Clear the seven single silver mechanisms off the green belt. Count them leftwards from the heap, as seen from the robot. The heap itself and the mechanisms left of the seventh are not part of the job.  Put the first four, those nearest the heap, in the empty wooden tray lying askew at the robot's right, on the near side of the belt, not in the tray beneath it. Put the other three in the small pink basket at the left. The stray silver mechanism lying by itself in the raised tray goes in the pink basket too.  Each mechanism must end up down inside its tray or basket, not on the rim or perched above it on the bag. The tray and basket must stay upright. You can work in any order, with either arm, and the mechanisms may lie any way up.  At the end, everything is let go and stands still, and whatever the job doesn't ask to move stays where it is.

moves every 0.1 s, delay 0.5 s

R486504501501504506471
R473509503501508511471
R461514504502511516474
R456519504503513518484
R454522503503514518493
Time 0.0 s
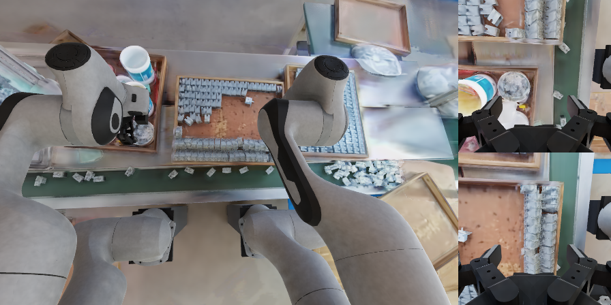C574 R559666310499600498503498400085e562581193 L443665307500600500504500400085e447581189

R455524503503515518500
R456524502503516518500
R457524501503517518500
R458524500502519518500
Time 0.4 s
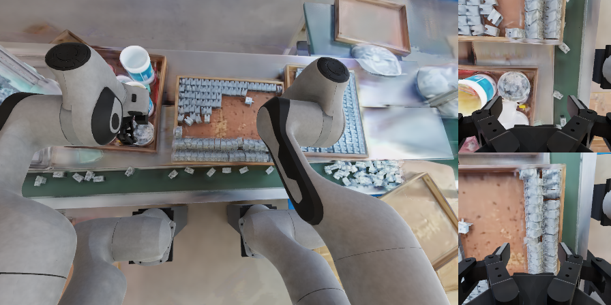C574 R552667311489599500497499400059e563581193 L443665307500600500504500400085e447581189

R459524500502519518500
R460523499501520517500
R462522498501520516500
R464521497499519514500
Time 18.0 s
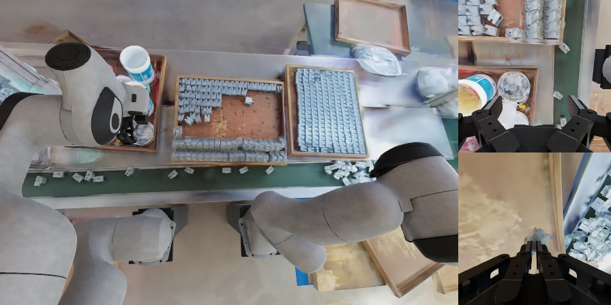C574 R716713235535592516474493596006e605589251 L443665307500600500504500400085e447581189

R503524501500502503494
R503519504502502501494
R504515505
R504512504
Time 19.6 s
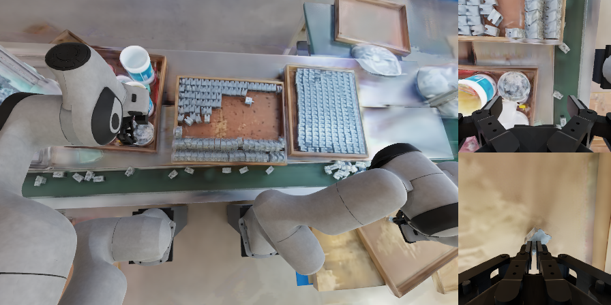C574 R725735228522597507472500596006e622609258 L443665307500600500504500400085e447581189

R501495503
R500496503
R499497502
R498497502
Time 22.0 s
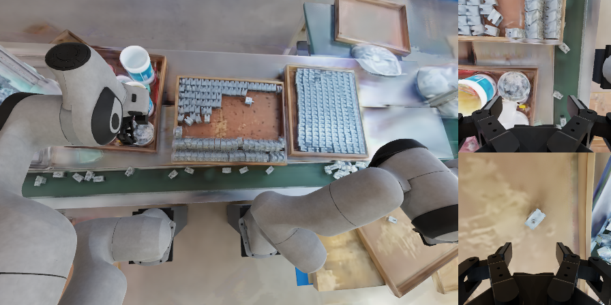C574 R726716229523597506473500596058e615600257 L443665307500600500504500400085e447581189

R501500502e499500501
R501498510501500498500e496498503
R501494522503500495500e492495506
R500490536505500492500e485491509
R498485549507500489500e479487511
R494482558507499486500e473484513
R487480564508500485500e468481512
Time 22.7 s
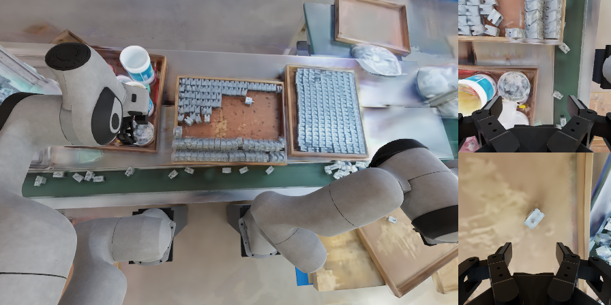C574 R726716229523597507473500596058e614599257 L443665307500600500504500400085e447581189

R478480566508501485500e463478510
R468481565509502485500e460476507
R456483561508503487500e457475503
R444487555507504489500e455474499
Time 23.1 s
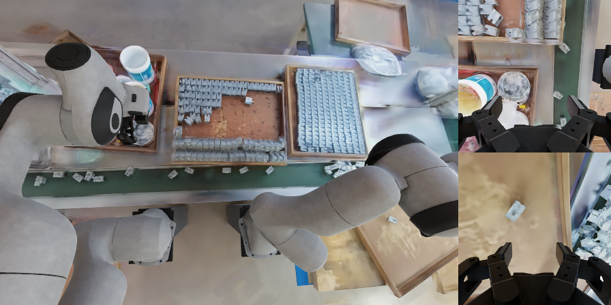C574 R726713241528595512473496596058e610597260 L443665307500600500504500400085e447581189

R431492548505506492500e454474493
R419498540504507495500e455474488
R406504531502508498500e457475482
R395510521499508502500e460476477
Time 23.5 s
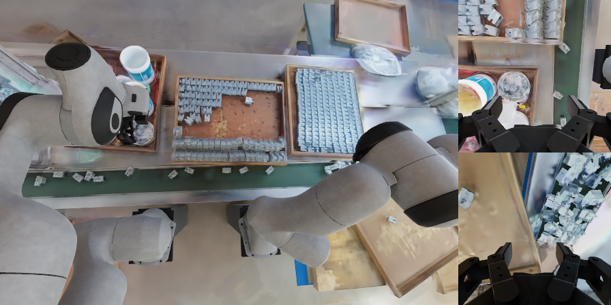C574 R720708263541589520474490596058e600592264 L443665307500600500504500400085e447581189

R385515510497507506500e464478472
R378519500494506510500e469479468
R372520491492505513500e474481466
R370520482490503515500e480484464
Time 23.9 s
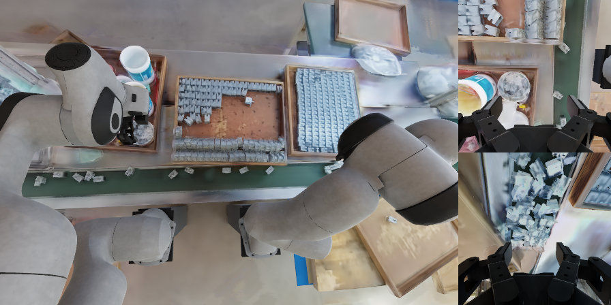C574 R701706280549584524479485597058e587586264 L443665307500600500504500400085e447581189

R369518474488502517500e486486464
R372515467486501518500e492488464
R378510461486499519500e497490466
R389505459486498519500e501492468
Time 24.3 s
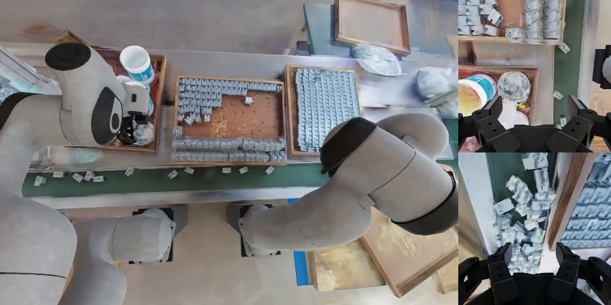C574 R667712286546587517488486598058e576580260 L443665307500600500504500400085e447581189

R401499459486497518500e503494471
R415496461487497516500e505495474
R428494466489496514500e506497479
R442494473491496512500e506498484
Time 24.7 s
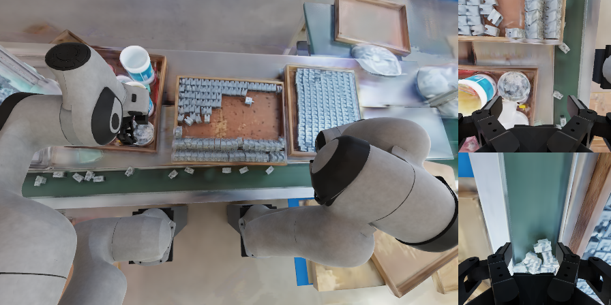C574 R628719280531595505494497600058e570576252 L443665307500600500504500400085e447581189

R460494480493497509500e505499489
R478494488495498506500e504499493
R489495493497499503500
R494495496497500502500
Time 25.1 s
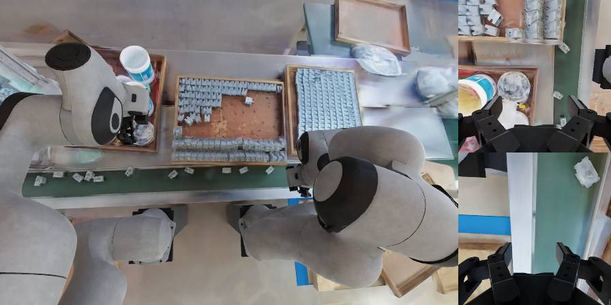C574 R599721268515599492492509599058e570575245 L443665307500600500504500400085e447581189

R495495497497500502500
R496496497497500502500
R496496498
R497496500
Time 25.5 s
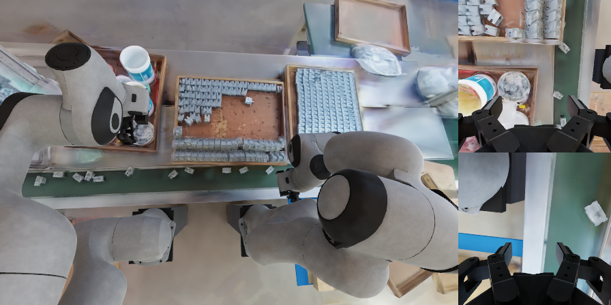C574 R588720263507599488489513598058e571574242 L443665307500600500504500400085e447581189

R500497501
R501498502
R501499502
hold
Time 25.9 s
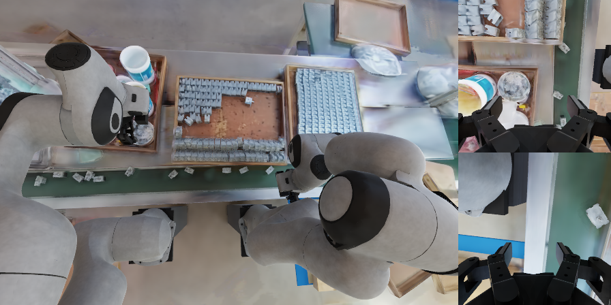C574 R587720262506599487489514598058e572574241 L443665307500600500504500400085e447581189

hold
hold
hold
hold
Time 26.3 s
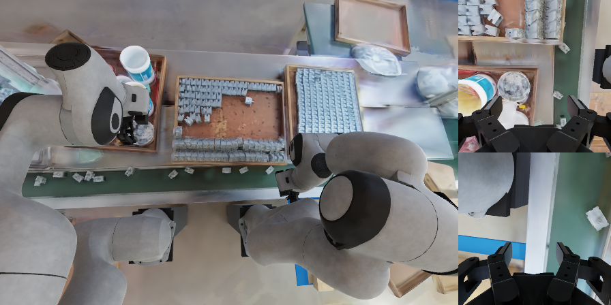C574 R587719262505599485488515598058e572574241 L443665307500600500504500400085e447581189

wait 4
R487501502499494499500
R474501505498487499500
R461500507498482499500
R454500507497479498500
R454500505498478498500
R456499504499478498500
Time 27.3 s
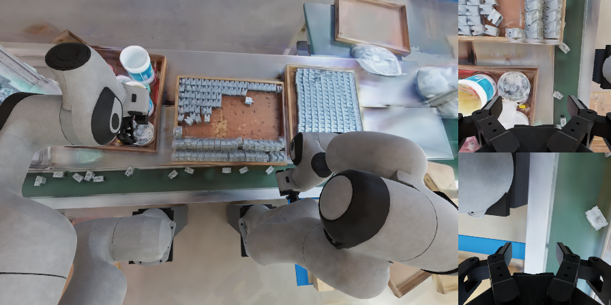C574 R587719262505599485488515598058e571574242 L443665307500600500504500400085e447581189

R459499502499479499500
R461498502500480500500
R464498502501481500500
R464498502501482500500
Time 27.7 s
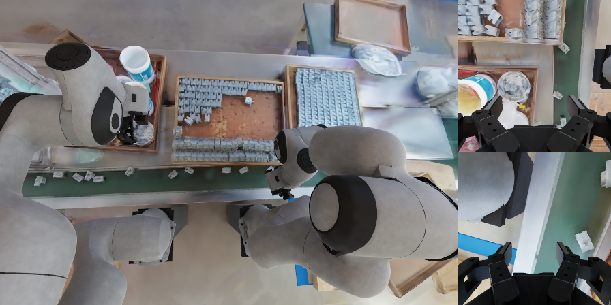C574 R576719265508599485471517594058e567574243 L443665307500600500504500400085e447581189

R464499503502482501500
R463499504502482501500
R463500506503482501500
R463501507504481501500
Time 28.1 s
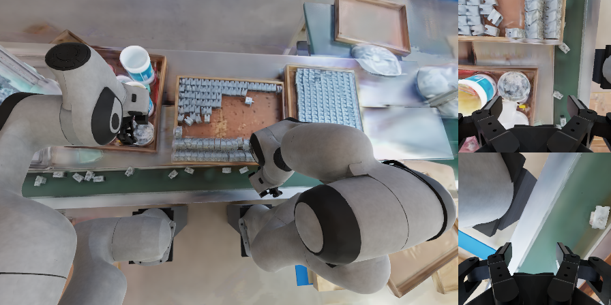C574 R563718267511598487450517585058e561574244 L443665307500600500504500400085e447581189

R464504510506481500500
R466507512507480499500
R467510516509479498500
R470512519510478498500
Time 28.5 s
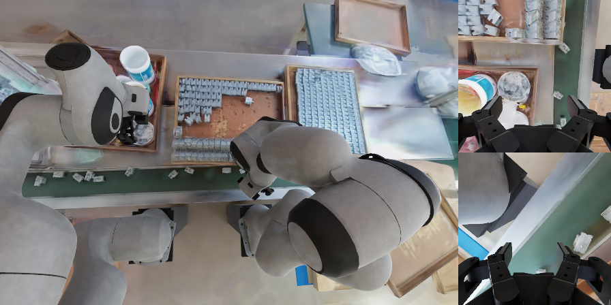C574 R553718267513599490432516571058e557574244 L443665307500600500504500400085e447581189

R472514522511477497500
R472515523512477498500
R471516524512477498500
R472516521511479498500
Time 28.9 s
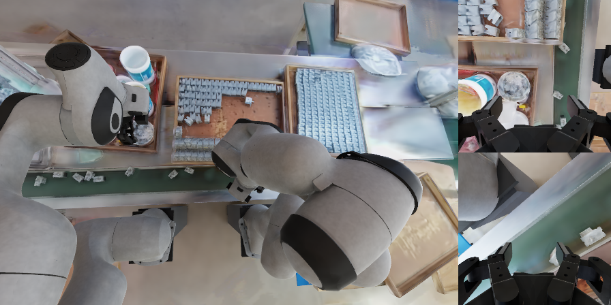C574 R543718269514599497418514556058e553574243 L443665307500600500504500400085e447581189

R478514515508485499500
R481514511507487500500
R484514510506488500500
R486513508506489501500
